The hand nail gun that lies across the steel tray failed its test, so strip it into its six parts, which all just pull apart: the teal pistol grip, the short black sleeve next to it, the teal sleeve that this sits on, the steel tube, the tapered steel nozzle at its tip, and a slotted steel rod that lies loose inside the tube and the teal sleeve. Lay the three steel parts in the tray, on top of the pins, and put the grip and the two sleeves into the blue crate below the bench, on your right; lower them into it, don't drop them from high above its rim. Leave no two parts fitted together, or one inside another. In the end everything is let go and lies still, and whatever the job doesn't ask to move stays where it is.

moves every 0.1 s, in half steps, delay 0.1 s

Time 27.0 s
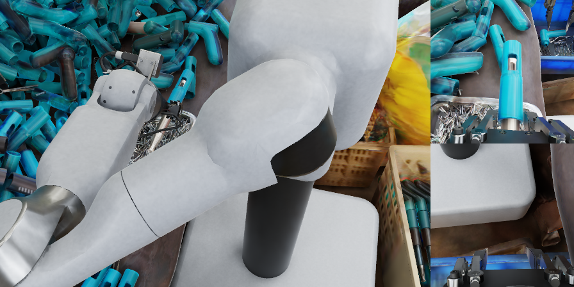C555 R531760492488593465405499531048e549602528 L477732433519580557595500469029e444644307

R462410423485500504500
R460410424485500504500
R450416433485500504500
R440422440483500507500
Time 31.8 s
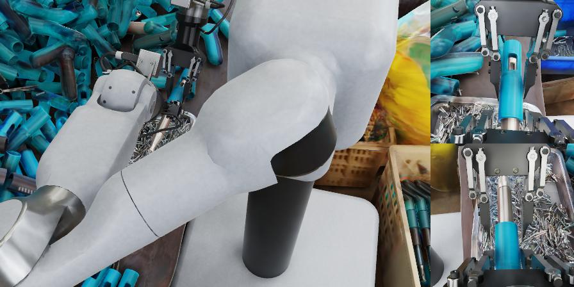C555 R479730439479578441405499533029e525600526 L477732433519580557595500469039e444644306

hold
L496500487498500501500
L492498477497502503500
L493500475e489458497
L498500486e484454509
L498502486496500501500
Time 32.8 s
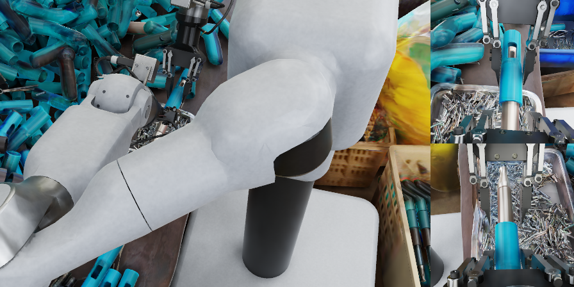C555 R479729438479578441405499532029e525600526 L475731428518582555595500469039e442634306

L497500488
L502502493498500501460e494478508
L501502496498500501460e492480510
L504500499500502500473
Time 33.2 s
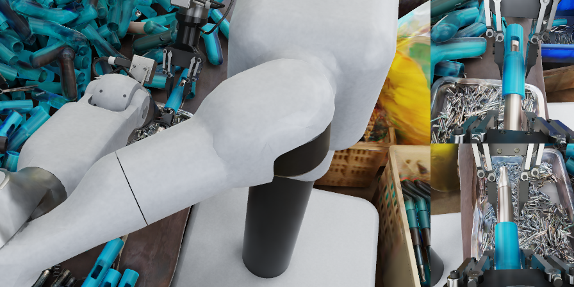C555 R479729438479578441405499533029e525600526 L474731426517583553595500469024e441629307

L502500499500500500479
L502500499500500500479
L502500499500500500479
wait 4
R509500525
R517502547
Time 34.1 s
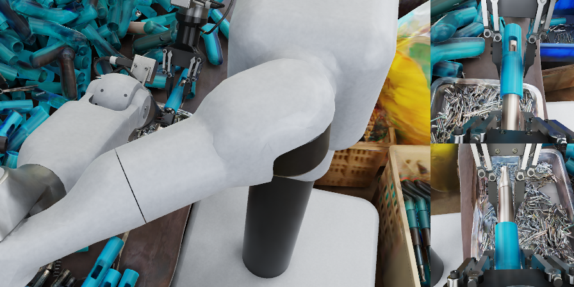C555 R479729439479578441405499532029e527599527 L475731426518583553595500468021e440628308

R519506561 L496502499
R518506564 L496502501
R515504560
R512504553e537492500
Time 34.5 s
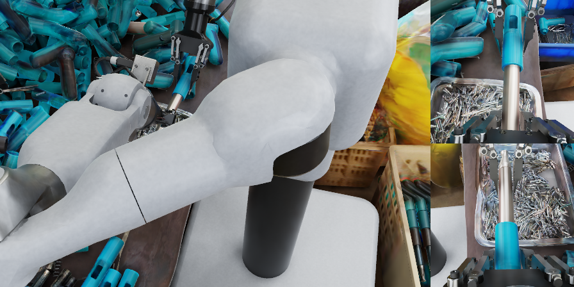C555 R483729449479577440405499532029e536598528 L475731426518583553595500468021e440628308

R510504545e527494499
R504504528
R503504524
R504504524
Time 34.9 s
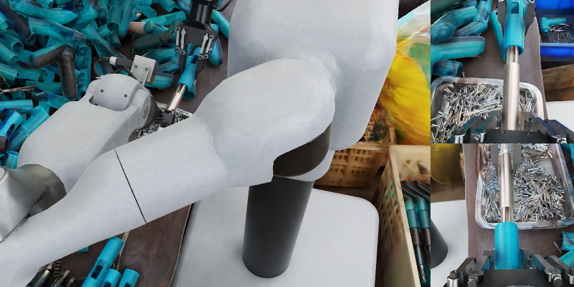C555 R486730456479577440405500532029e541596527 L474731426517583553595500468021e440628308

R505504526
R504504522
R503504520
R503504520
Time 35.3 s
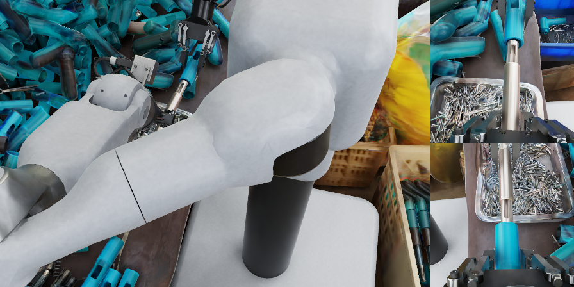C555 R487730459479577440405499532029e541594527 L474731426517583553595500468021e440628308

R503504520
R503504520
R502502514
R500502508
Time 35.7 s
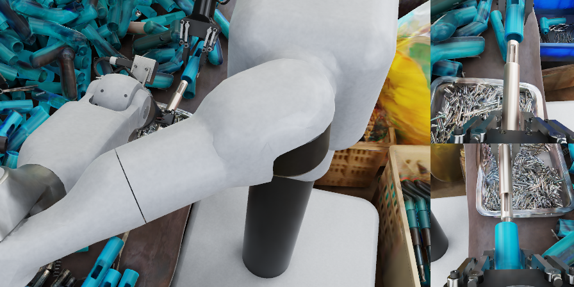C555 R487730461479577440405499532029e541594527 L474731426517583553595500468021e440628308

R500502506
R500502506
R499502504
R499502504
R499502504
R499502504
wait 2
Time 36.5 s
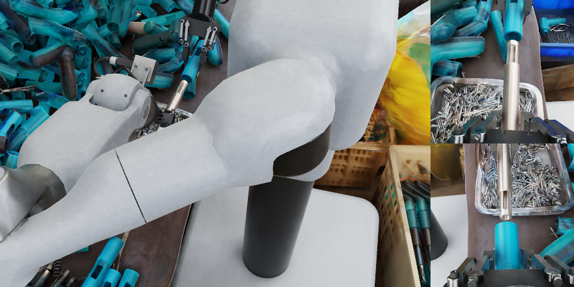C555 R487730462479578441405499532029e541593526 L474731426517583553595500468021e440628308

hold
R522502513502500499490
R546504525504500499490
R564502520505500496490
R567502510507500496490
R568502504505498496490
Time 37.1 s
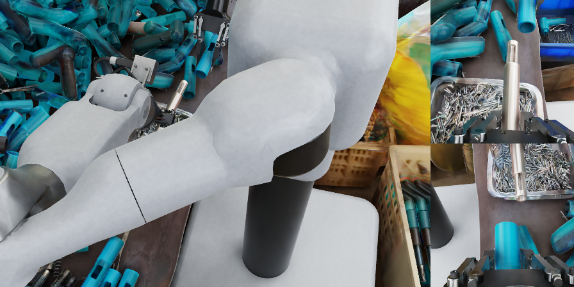C555 R497731467480580444405499533029e540587524 L474731426517583553595500468021e440628308

R569502502505498496490
R569508508508500498490
R569510508505500496490
R566518513505500496490
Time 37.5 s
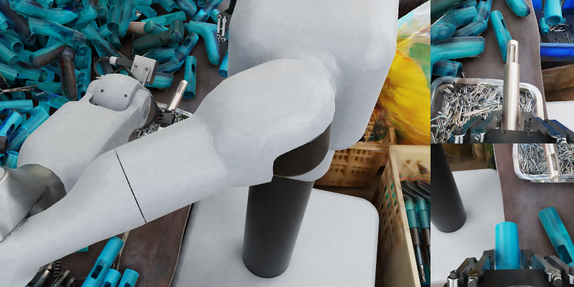C555 R511732469482584449405499532029e538582522 L474731426517583553595500468021e440628308

R559524519508500498490
R558534521507500496490
R552538523507500496490
R545544529507500496490
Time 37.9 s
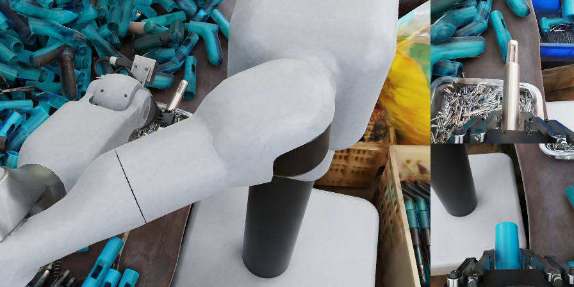C555 R522738473483587453405499531029e538584523 L474731426517583553595500468021e440628308

R541546530507500496490
R539548535508500498490
R538550533508500498490
R541550534507500496490
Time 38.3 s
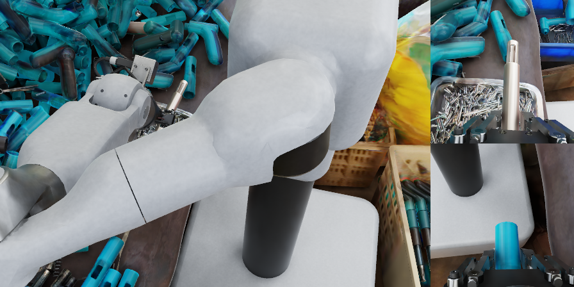C555 R531747480485590458405499530029e541592526 L474731426517583553595500468021e440628308

R538548533507500496490
R537550535510500497490
R536550532508500498490
R536548532508500498490
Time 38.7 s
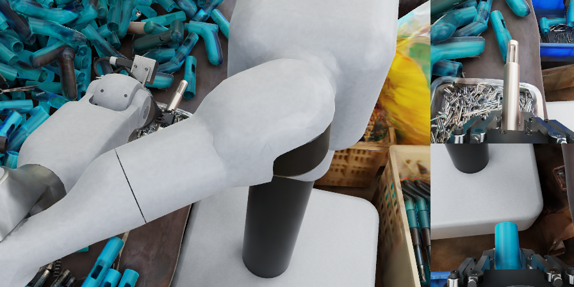C555 R539757487488592463405499530029e546600528 L474731426517583553595500468021e440628308

R537550535508500498490
R536550534508500498490
R535550536508500498490
R532550533508500498490
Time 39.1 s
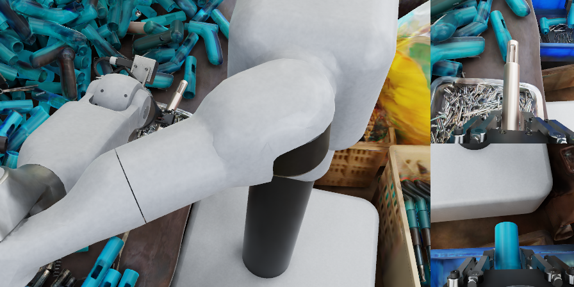C555 R546768493489594468405499530029e553608529 L474731426517583553595500468021e440628308

R532554533510500497490
R529556529507500496490
R526558526507500496490
R518562526506500500490
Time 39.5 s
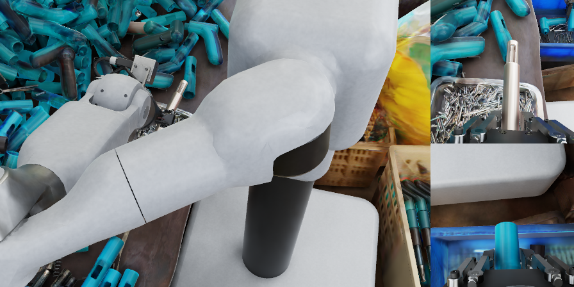C555 R553779499492596473404500529029e561618529 L474731426517583553595500468021e440628308

R514564521
R510566520
R505568517
R500568515
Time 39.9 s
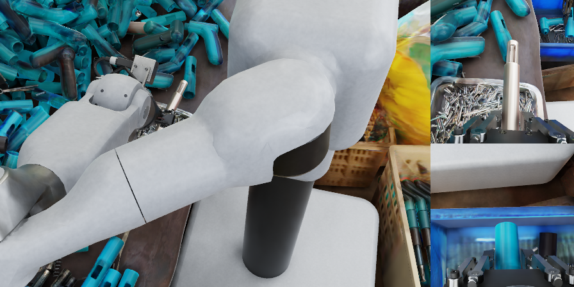C555 R557792502492596475404500529029e571631525 L474731426517583553595500468021e440628308

R499568513
R494540510
R496534509
R496540507
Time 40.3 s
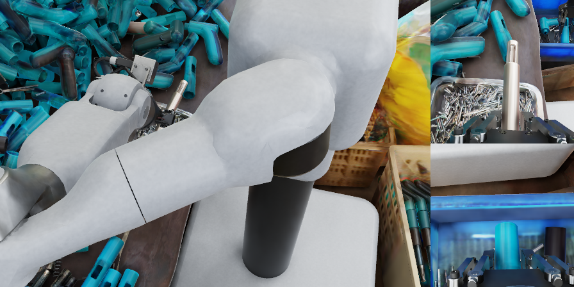C555 R557803504492597475404499529029e577642521 L474731426517583553595500468021e440628308

R499544502
R499524502
R501520502
R500522500
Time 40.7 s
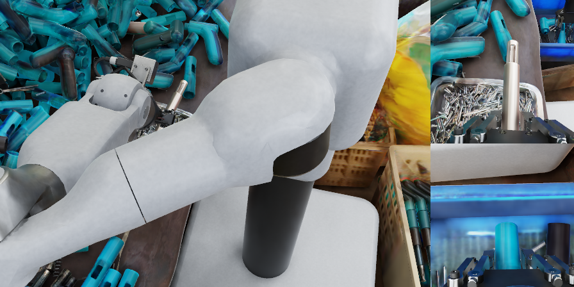C555 R557810505491597476404499530029e578649518 L474731426517583553595500468021e440628308

R499522498
R501516502
R500514500
R502514499
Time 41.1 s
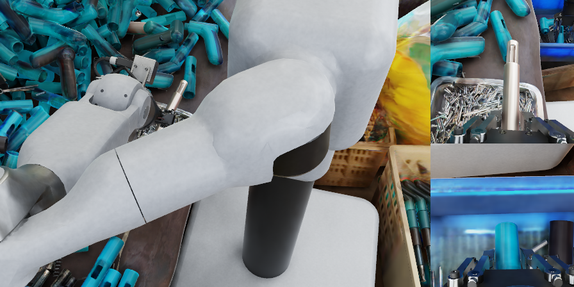C555 R557814505491597476404499530029e579653516 L474731426517583553595500468021e440628308

R501514498
R502514499
R499510498
R499504496499500498514
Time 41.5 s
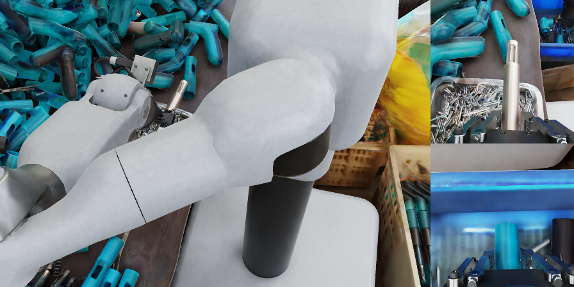C555 R557816505491597476404499530029e579656514 L474731426517583553595500468021e440628308

R499500496500500500513
R499500496500500500511e509502493
hold
hold
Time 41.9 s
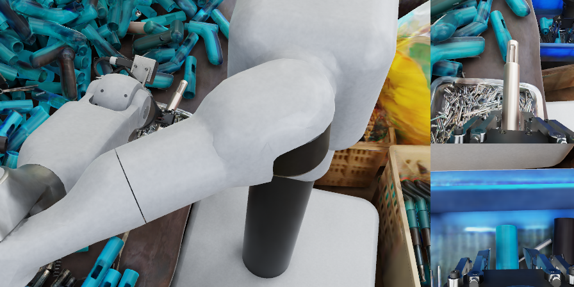C555 R557817505492597476404500529041e579656514 L474731426517583553595500468021e440628308

hold
hold
hold
hold
hold
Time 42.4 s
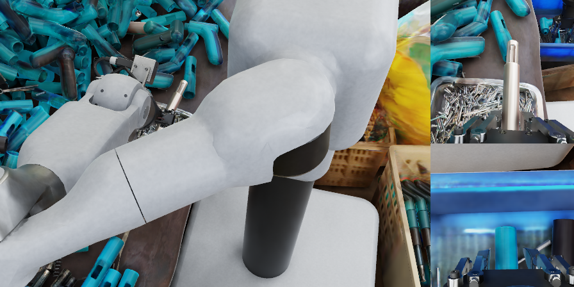C555 R557817505492597476404500530041e580656514 L474731426517583553595500468021e440628308

hold
R499454498
R498408494
R493388491
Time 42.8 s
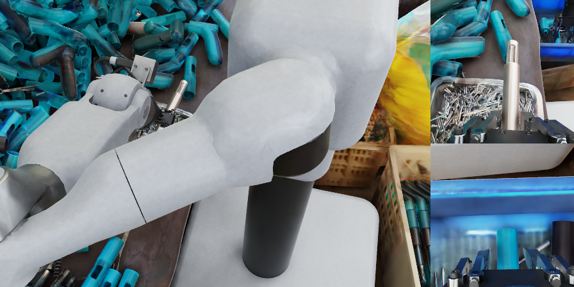C555 R557807506492597477405500530041e578647518 L474731426517583553595500468021e440628308

R492388477
R488390470
R483390467
R469396455492498502500
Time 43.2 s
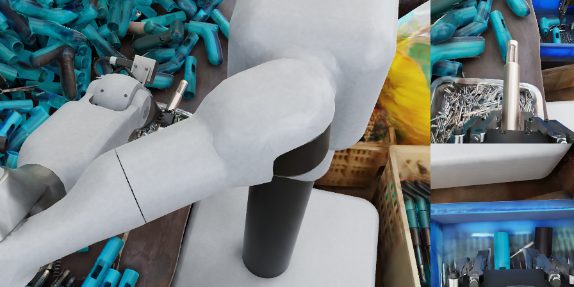C555 R555787504492597477405499530041e568626526 L474731426517583553595500468021e440628308

R467402447486498502500
R457412441485500504500
R449418443487500504500
R446418438487500504500e417436494
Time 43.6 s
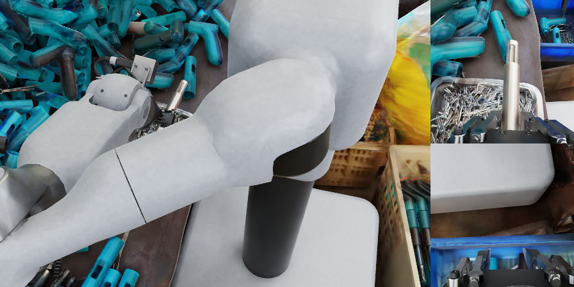C555 R546768494489595469405499530041e551608529 L474731426517583553595500468021e440628308

R438418442487500504500e418436487
R444420439486500502500
R440422442487500504500
R440420442487500506500
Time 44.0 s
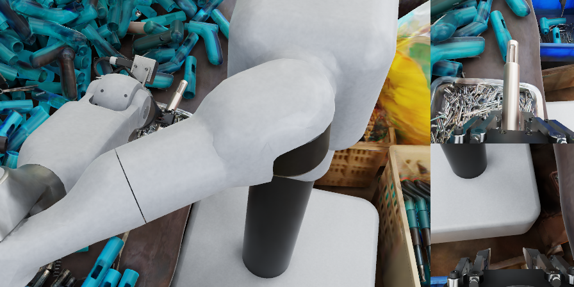C555 R534752483487591461405500531041e536595527 L474731426517583553595500468021e440628308

R441420444487500506500
R441434452488502503500
R443446460490500503500
R441458467491500505500
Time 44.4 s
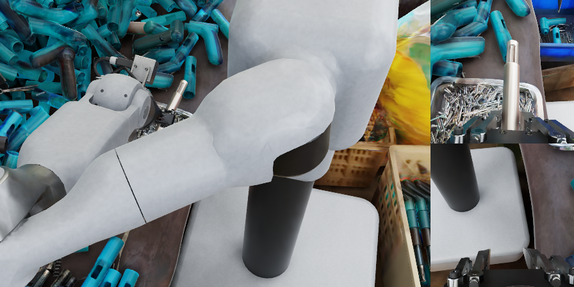C555 R522737473484587453405500531041e529584522 L474731426517583553595500468021e440628308

R440468471491500505500
R437476476493500504500
R434478479493500504500
R433484483493500504500
